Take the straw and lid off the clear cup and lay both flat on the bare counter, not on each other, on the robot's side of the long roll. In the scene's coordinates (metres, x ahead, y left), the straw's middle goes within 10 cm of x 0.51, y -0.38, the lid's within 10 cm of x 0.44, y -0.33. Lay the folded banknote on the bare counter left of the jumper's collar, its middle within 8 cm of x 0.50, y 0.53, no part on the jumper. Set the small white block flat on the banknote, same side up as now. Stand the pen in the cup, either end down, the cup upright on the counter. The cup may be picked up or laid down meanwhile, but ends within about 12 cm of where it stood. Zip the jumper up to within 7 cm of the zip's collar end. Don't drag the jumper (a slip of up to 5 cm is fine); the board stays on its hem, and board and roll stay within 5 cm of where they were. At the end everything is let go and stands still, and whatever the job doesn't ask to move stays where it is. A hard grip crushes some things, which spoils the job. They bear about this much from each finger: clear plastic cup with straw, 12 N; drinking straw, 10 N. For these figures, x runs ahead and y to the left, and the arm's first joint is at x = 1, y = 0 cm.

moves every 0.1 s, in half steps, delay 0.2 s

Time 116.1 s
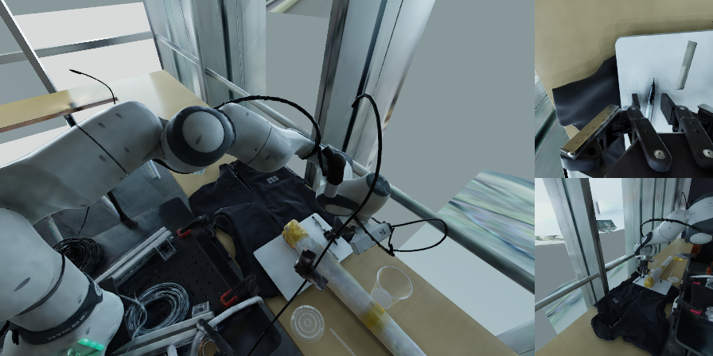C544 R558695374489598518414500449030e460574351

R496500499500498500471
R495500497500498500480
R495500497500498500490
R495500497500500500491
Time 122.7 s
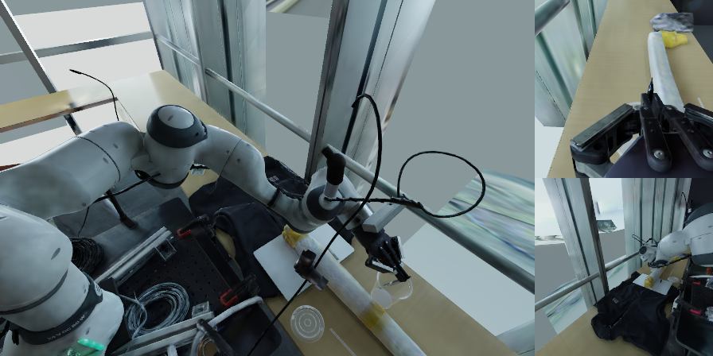C544 R588663321555545430422499437009e444588365

R512536499e532490480
R510532497e532486480
R510532497
R508530498507504504491
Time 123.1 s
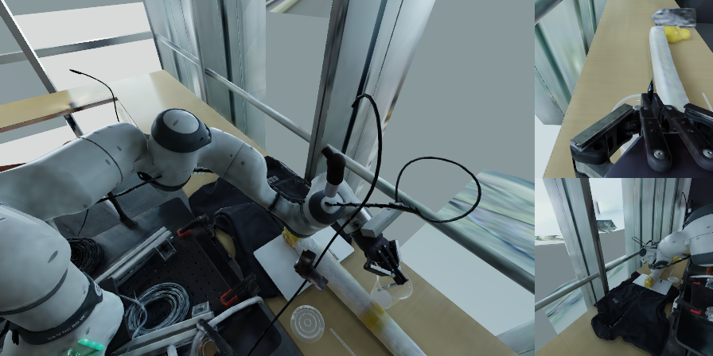C544 R588666321556544430422499437009e445589363

R506524500509504503491
R506520500507504504491
R506518500507504502491e528474483
R506514498505504503491e527472484
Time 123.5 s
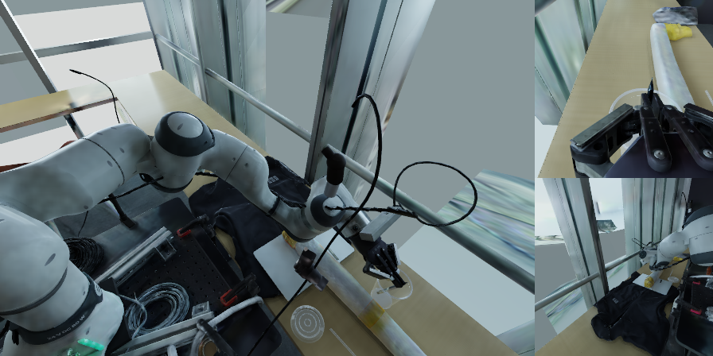C544 R589669321556545430422499437009e447589362

R505512496507504504491
R503506497507504504491
R504502499507504504491
R502504499507504504491
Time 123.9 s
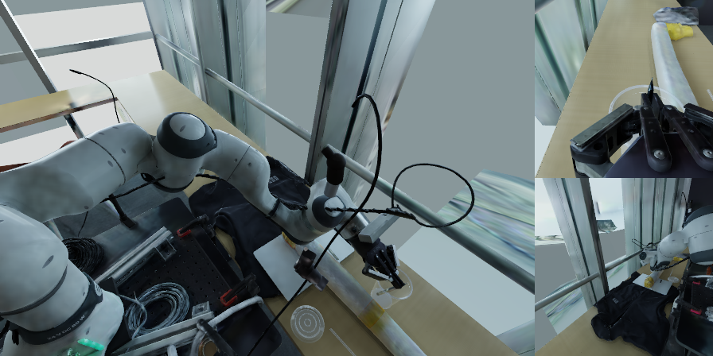C544 R589671321556544430423499437009e449588361

R502504499507504504491
R501502498505504503491
hold
hold
